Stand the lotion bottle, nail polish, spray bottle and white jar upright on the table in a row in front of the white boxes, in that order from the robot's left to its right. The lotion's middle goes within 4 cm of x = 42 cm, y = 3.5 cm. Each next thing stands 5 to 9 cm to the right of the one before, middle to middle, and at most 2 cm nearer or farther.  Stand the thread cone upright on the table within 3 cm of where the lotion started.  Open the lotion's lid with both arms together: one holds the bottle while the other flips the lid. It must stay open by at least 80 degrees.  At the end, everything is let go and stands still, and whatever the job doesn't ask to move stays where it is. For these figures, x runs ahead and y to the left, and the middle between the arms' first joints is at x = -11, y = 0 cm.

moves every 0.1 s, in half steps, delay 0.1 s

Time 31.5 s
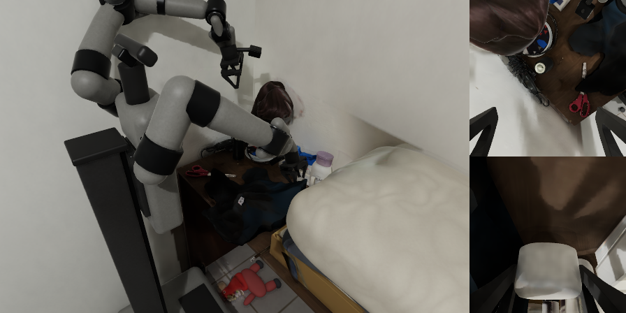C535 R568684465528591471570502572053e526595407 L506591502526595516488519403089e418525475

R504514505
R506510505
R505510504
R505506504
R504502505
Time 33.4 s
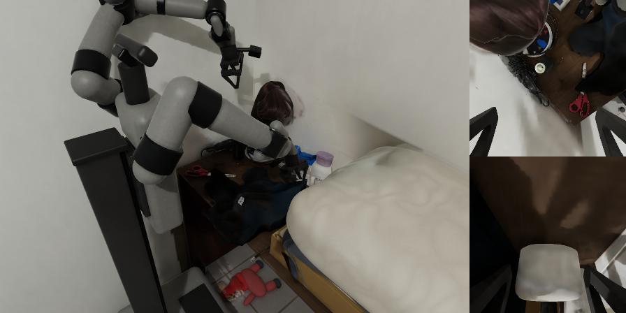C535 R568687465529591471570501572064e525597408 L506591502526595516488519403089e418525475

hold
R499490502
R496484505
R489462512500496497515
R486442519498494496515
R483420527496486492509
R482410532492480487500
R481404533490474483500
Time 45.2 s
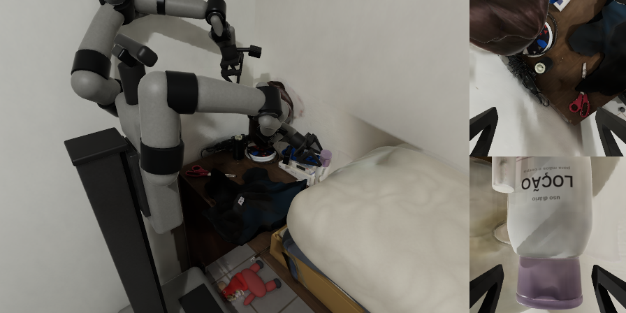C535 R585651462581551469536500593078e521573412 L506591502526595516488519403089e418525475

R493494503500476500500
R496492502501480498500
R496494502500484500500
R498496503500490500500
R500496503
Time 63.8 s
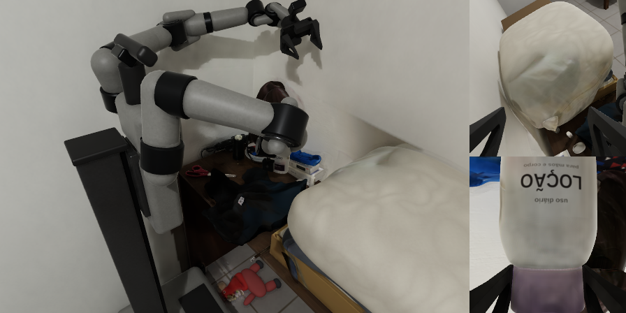C535 R547641482543542580411506545059e527567372 L560555465537548421408532476074e452545491

R509534553494504505490 L508484513502492497500
R506530556495504504490 L508484513501492496500
R486522557497498508490 L505486504
R481518550496496509490 L503492502
R487510542498496506490 L502492501
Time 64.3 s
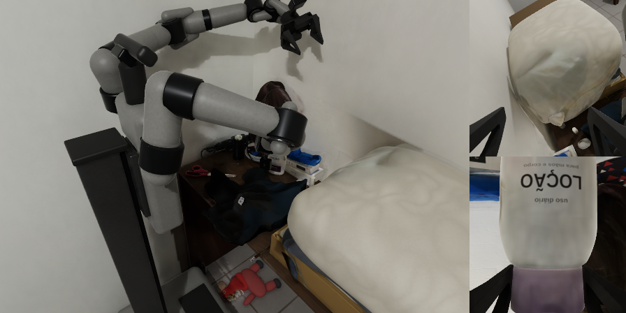C535 R547649492542549577412504547059e529573382 L561553468541548423410534473074e452544490

R484504536500496503490 L503492502
R483504530500496503490 L502492501
R485502528 L502496501
R487498525502496501490
R496496516
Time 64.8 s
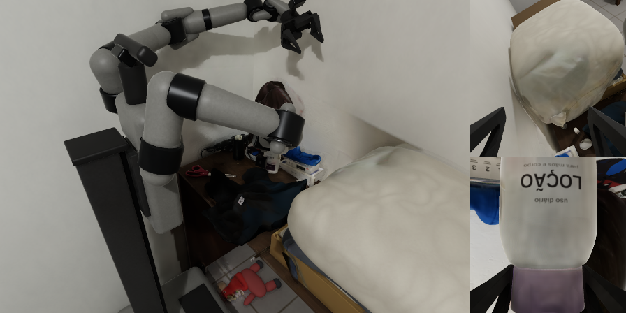C535 R543652499538551577410501544059e530577387 L561552468542548423410534472074e451544490

R498498513
R499498514
R496498516
R496498516
R498498513
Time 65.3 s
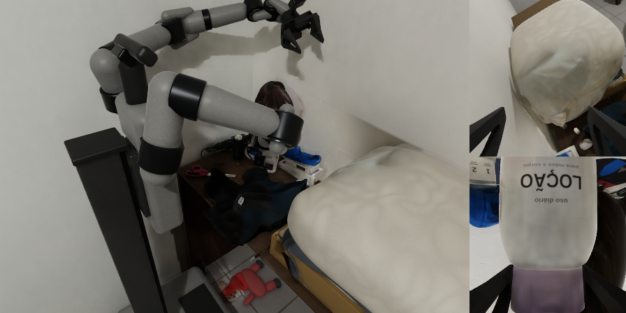C535 R541653501537551578410500543059e530578389 L561552468543548423410534472074e451544490

R499500509
R499502509
R500500507
R499502504
hold
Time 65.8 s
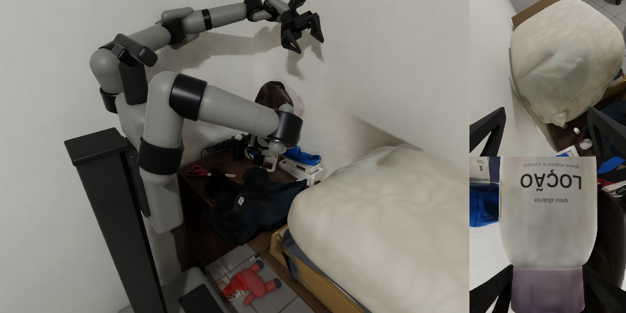C535 R541653503537551578410500543059e530579391 L561552468543548423410534472074e451544490

hold
hold
hold
hold
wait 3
R500500500500500500518
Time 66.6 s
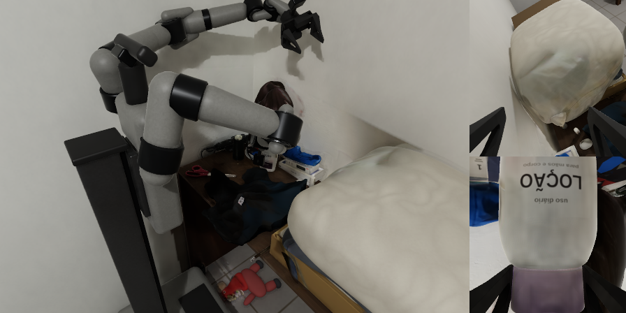C535 R541653503537550578410500543059e530579391 L561552468543548423410534472074e451544490

R500500500500500500518
R501500498500500500516
hold
hold
hold
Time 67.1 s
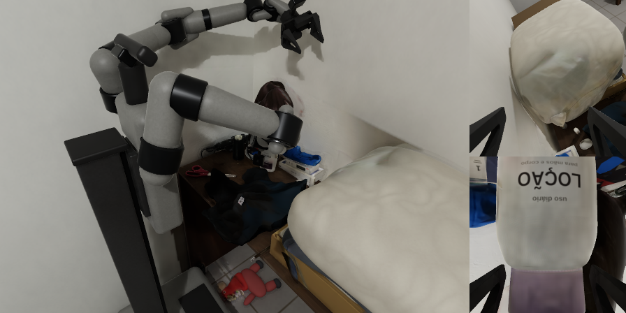C535 R541653503537550578410500543075e530579391 L561552468543548423410534472074e451544490

hold
R497496493
R492492487
R485484469497502500500
R478478459496504502500
R468486445491510506462
R467494437487516508462
R471506435481522513475
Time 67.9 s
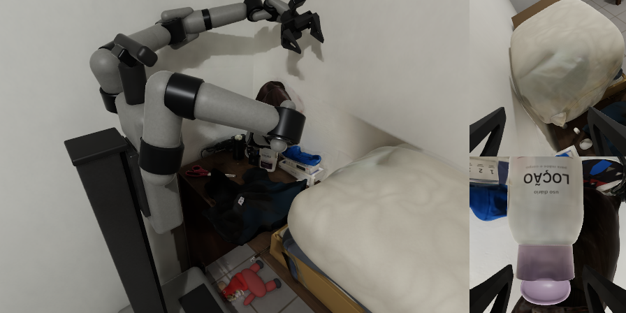C535 R536649495540553575412500547051e529574385 L561552468543548423410534472074e451544490

R482512436478526516500
R511518434478528516500
R531520433480526518500
R528514454486518512500
R537506462490516510500
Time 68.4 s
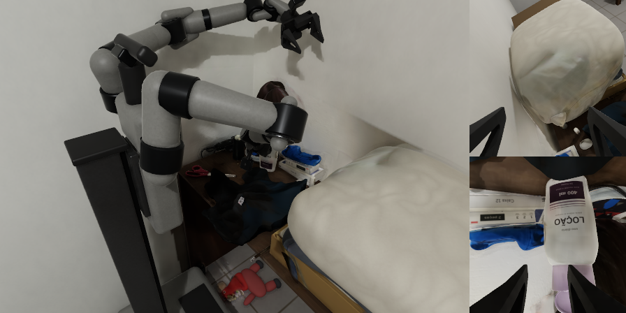C535 R535653481545569557422498563035e528569379 L561552468543548423410534472074e451544490

R545508458489518512500
R551510453488520513500
R555510451488522513500
R554508453488522513500
R553508454489520512500
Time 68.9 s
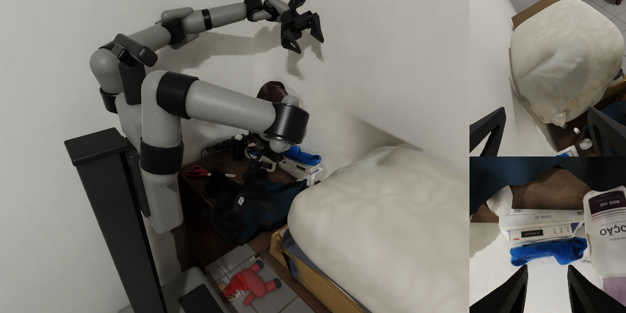C535 R547655470545579541435498576035e528567374 L561552468543548423410534472074e451544490

R553502454489518512500
R554498453491518513500
R559492456492520511500
R557496462493518513500
R547502469495514511500
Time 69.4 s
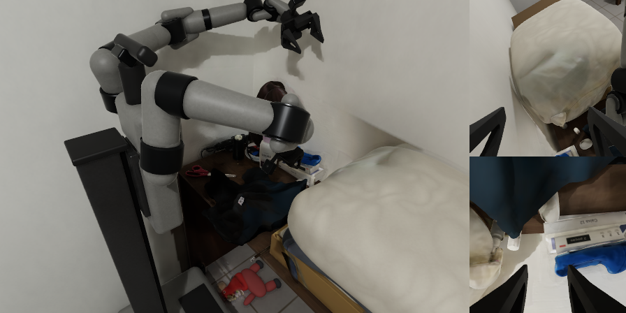C535 R561656459543587526448500585035e527565371 L561552468543548423410534472074e451544490

R539504476497510508500
R522506484497506508500
R514512491498506506500
R512516497501504506500
R508518499
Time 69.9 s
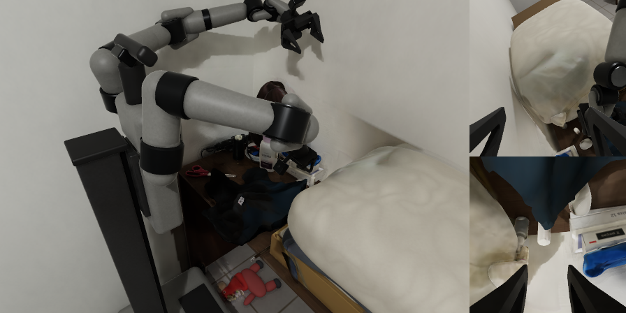C535 R570656454542589520455501589035e527565371 L561552468543548423410534472074e451544490

R504516501499502504500
R503512502
R502508504
R499510502
R499514504
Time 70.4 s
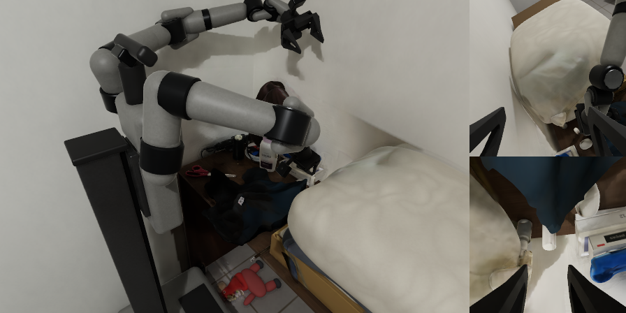C535 R573659453541589519456501590035e528567373 L561552468543548423410534472074e451544490

R500514507
R498510506
R496506505
R498502503
R498502503
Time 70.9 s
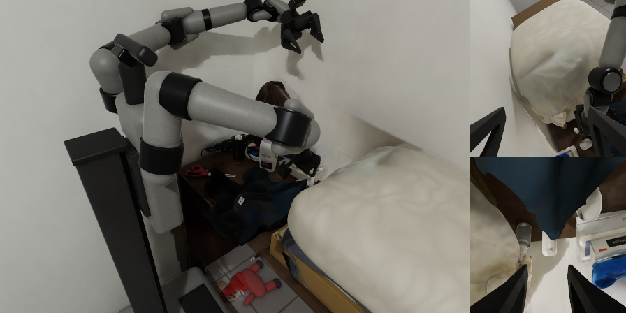C535 R573661454540590519457501590035e529568373 L561552468543548423410534472074e451544490

R498502503
hold
hold
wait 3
R503508502
R508518503
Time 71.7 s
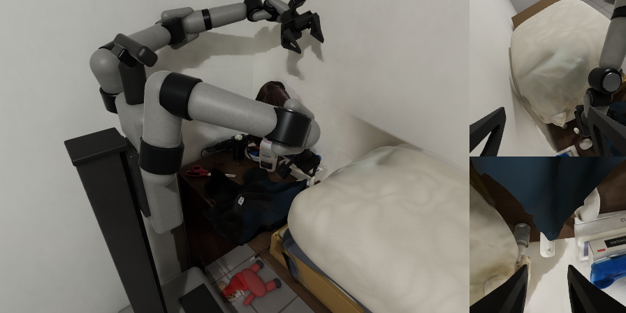C535 R573661454540590519456500590035e529569374 L561552468543548423410534472074e451544490

R513538507
R515552511
R507538507
R504530508
R512528511
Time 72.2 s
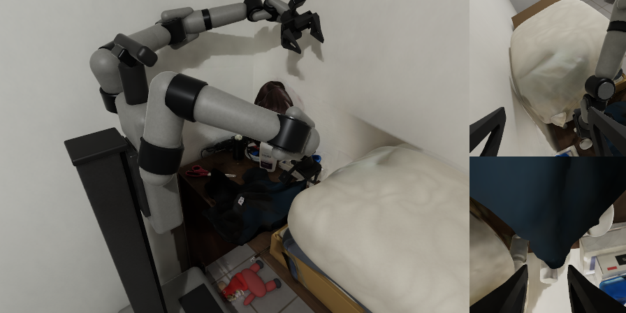C535 R576670455539590519456500590035e530575378 L561552468543548423410534472074e451544490

R511520505
R499516502
R500508503
R502504501499500502494
R500504500500500503494
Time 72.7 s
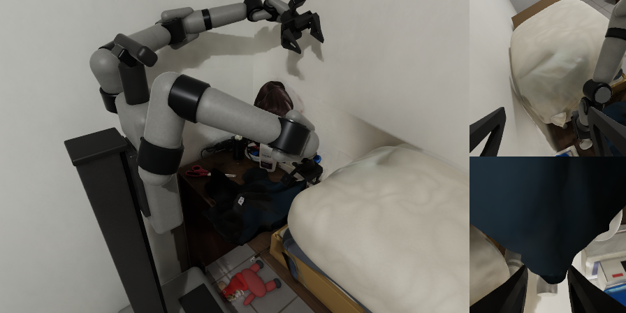C535 R578673456540590519456500590034e531577380 L561552468543548423410534472074e451544490

R499500502502500501488
R498500499500500500488
R498500499500500500488
R500500497500500500489
R498500499500500500490
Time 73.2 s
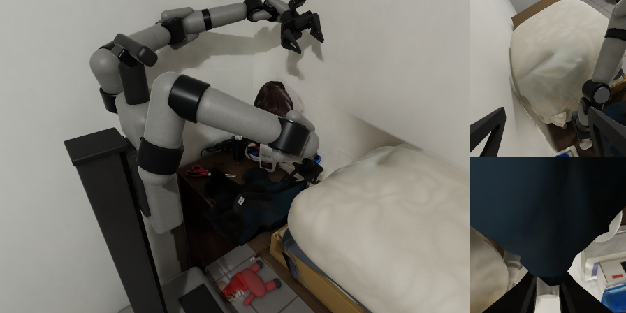C535 R578673457539590520456500590018e531578380 L561552468543548423410534472074e451544490

R498502499500500500490
R500500500500500500504
hold
R500494500
R500488500
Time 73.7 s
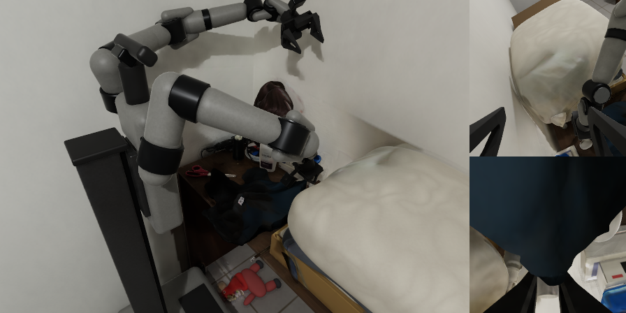C535 R578673457539590520456500590018e531577380 L561552468543548423410534472074e451544490

R499474502
R500462500
R501464498
R504476495
R501490496
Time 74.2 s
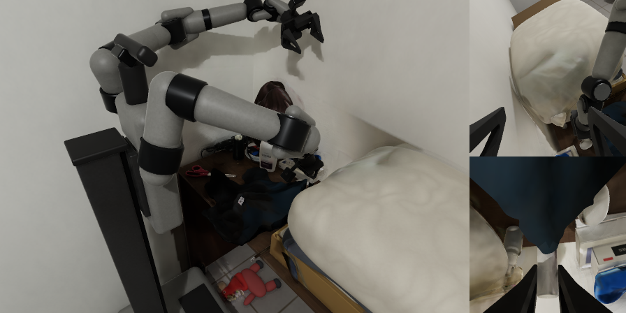C535 R578667457539590521455499589018e530574379 L561552468543548423410534472074e451544490

R500496497
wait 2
R497490500500498500500
R494480501500494497500
R491458509502484494500
R489442512505476494500
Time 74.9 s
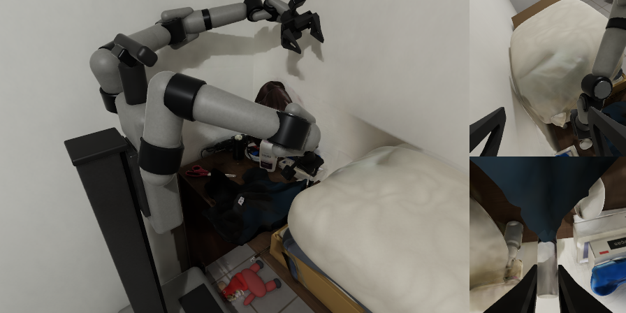C535 R577664458539589522453499588018e530572378 L561552468543548423410534472074e451544490

R484442516505468494500
R480448518503464492500
R469470522501462498500
R463488528499462502500
R462502529499462502500
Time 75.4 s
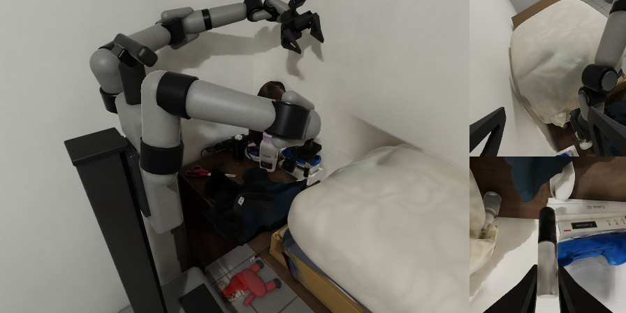C535 R571653463534587535430498571018e528565376 L561552468543548423410534472074e451544490

R460504535499462502500
R462506532498462503500
R462508532498462503500
R462510536498462503500
R458514541498462503500
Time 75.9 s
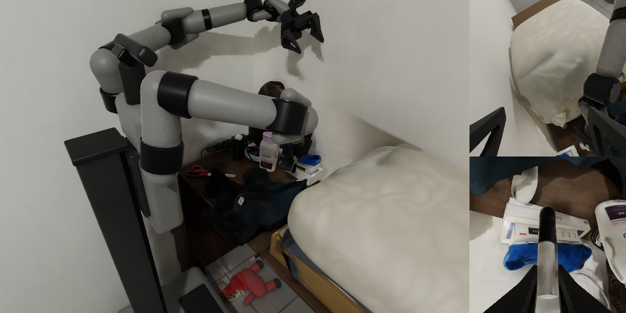C535 R561654471518588543410497544018e529566382 L561552468543548423410534472075e451544490

R458522548497464500500
R456530557496466499500
R466524544496476499500
R468532541498480499500
R476538540498482496500
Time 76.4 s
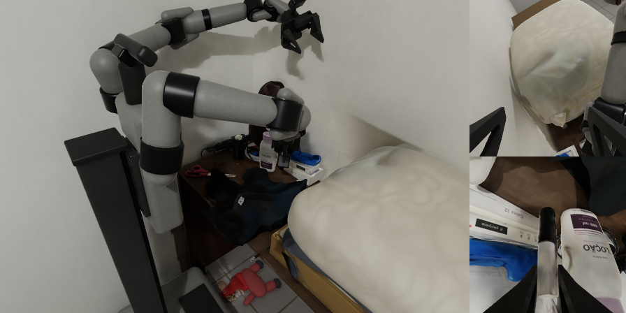C535 R552659482506589544402498518018e529571393 L561552468543548423410534472075e451544490

R481540533497484498500
R476534530500488500500
R489532519501492498500
R495532511
R496528505
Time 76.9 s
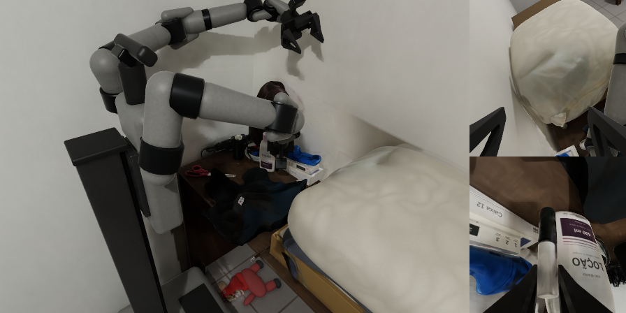C535 R548666488504590544400500509018e528576400 L561552468543548423410534472075e451544490

R495518504
R498516503
R503516500e503520500
R501520498e504522498
R500518500
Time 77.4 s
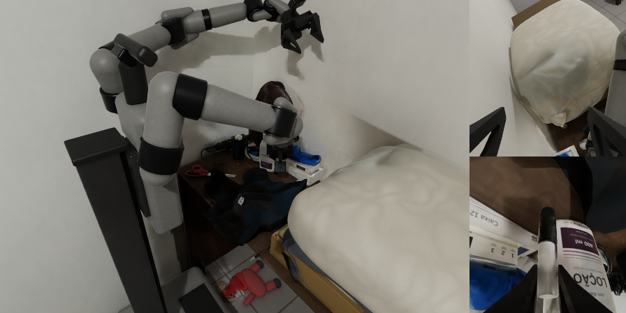C535 R548671489503590544400500508018e528580401 L561552468543548423410534472075e451544490

R500512500
R502508501
R504508501
R503506502
R502502504
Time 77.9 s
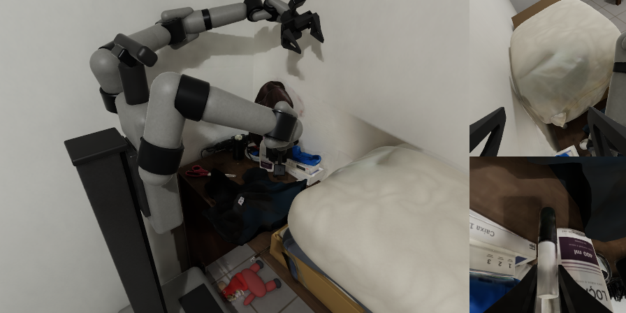C535 R547673488503590543400500508018e528582401 L561552468543548423410534472075e451544490

R502500504
R503500502
R505500504
hold
hold
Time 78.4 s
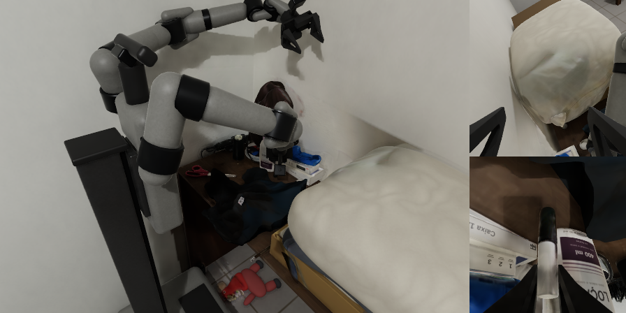C535 R548673488503590543400500508018e528582401 L561552468543548423410534472075e451544490

hold
hold
R500500500500498500515
R500500500500498500515
R498500499499500502511
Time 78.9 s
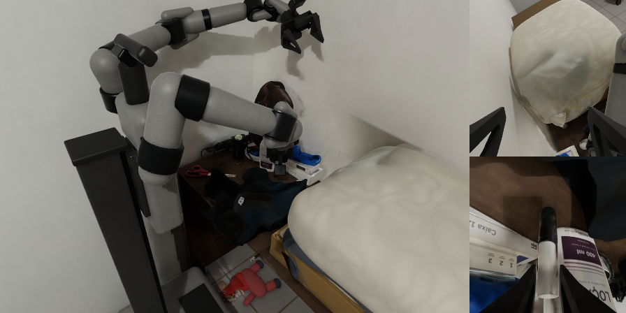C535 R548673489504590543400500507026e528582401 L561552468543548423410534472075e451544490

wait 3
R500492497
R500486493
R498468482500504500500
R500454473500508500500
R505444462500518497500
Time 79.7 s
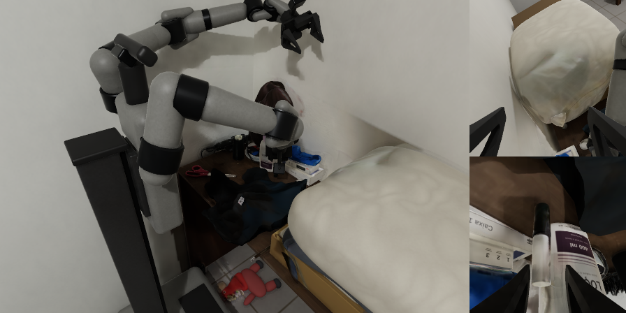C535 R546669488502590544400498508031e529580399 L561552468543548423410534472075e451544490

R508444454498528499500
R508446451500534500500
R509448450498538499500
R508454454500540497500
R510458463500538497500
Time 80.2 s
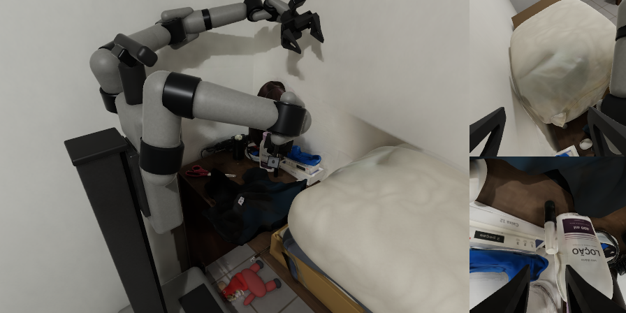C535 R547657478513590542406498534031e529570386 L561552468543548423410534472075e451544490

R515476469500538497500
R520490472498540496500
R518506478497540498500
R517512483497538498500
R519514487495538496500
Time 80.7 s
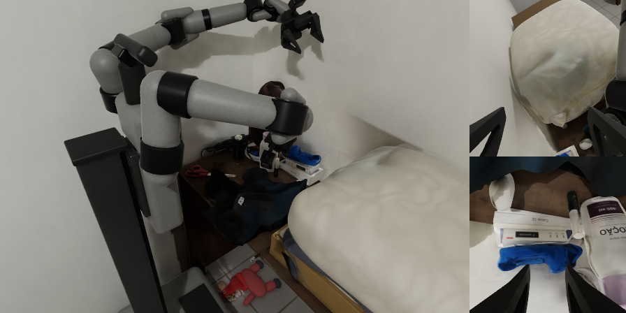C535 R552652473530589535423500564031e529566380 L561552468543548423410534472075e451544490

R514520483494538498500
R513520485494538498500
R511520488496536499500
R511520488496536499500
R514520488496538499500
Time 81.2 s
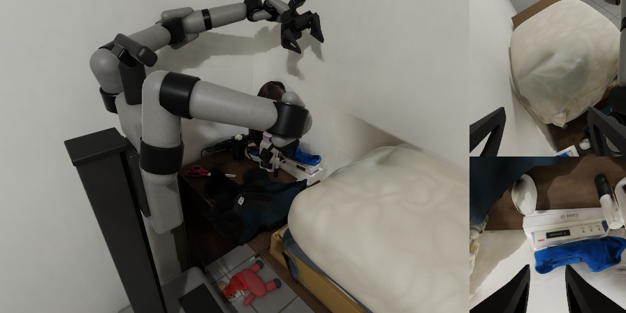C535 R558654471542588521449504586031e529568381 L561552468543548423410534472075e451544490

R513516489496538499500
R517516487495538496500
R517516487495538496500
R515516489496540499500
R517516490496540499500
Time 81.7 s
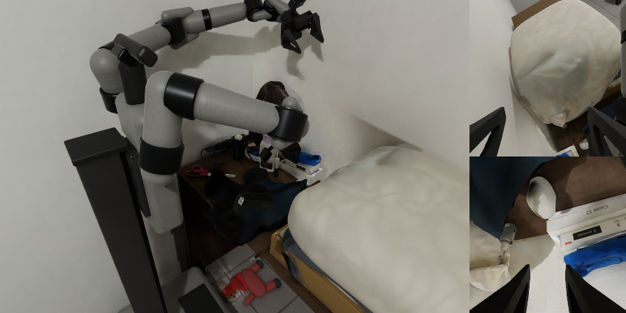C535 R563658468549587503481507598031e530573385 L561552468543548423410534472075e451544490

R519514491497538498500
R519512491498538496500
R521512491498538496500
R530508489499538494500
R533506489500538493500
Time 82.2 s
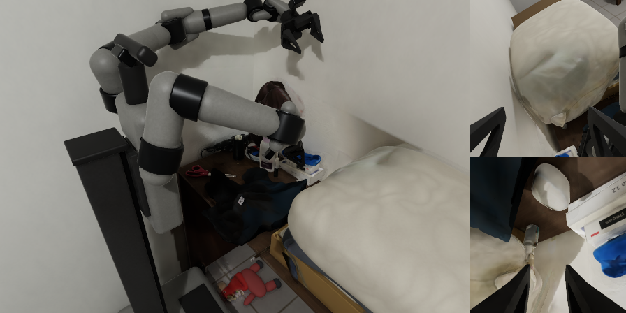C535 R570660466551585485515508599031e530578392 L561552468543548423410534472075e451544490

R538504488501538491500
R540502489501536491500
R543500489501536491500
R540502489500536490500e488506548
R537510490500532490500e486506547
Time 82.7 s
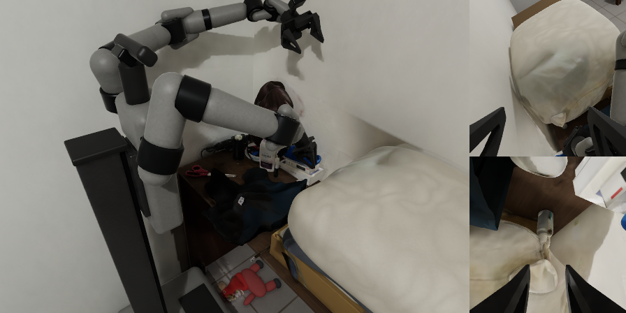C535 R581660463550581470548503588031e529583399 L561552468543548423410534472075e451544490

R529514491500522493500
R519512494502514497500
R514518491500508500500
R515514493500504497500
R512514494500502497500e494500515
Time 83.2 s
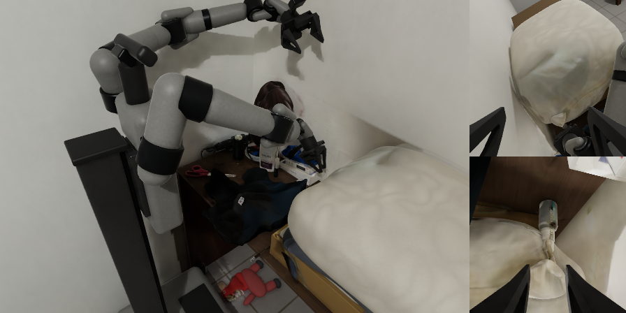C535 R588663460548579462561501579031e527585406 L561552468543548423410534472075e451544490

R508514496500502500500e492498514
R506510495
R504504498
R502508497
R502510497
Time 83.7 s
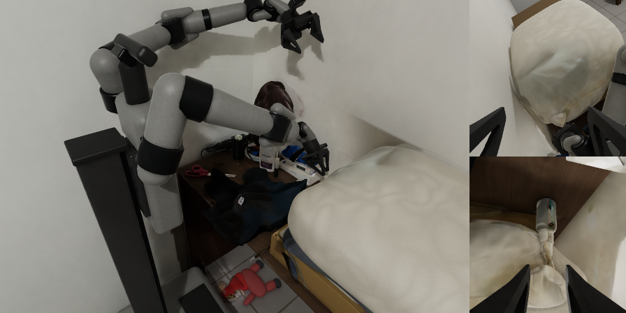C535 R590665459548579461563500578031e526586408 L561552468543548423410534472075e451544490

R504514495
R502510497
R500504500
hold
hold
